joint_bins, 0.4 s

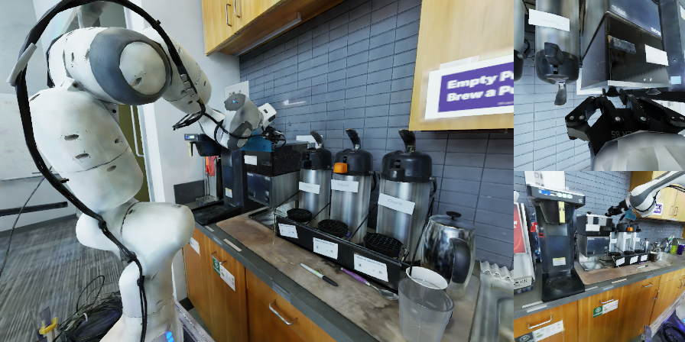R joints 37 -25 -27 -143 16 187 -25, 606 59 439, 89 24 -38, -24 97 5, 36. Camera -146 -493 474, 74 64 -18, 65 -76 -3

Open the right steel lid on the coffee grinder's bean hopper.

125 129 131 129 127 127 128 0
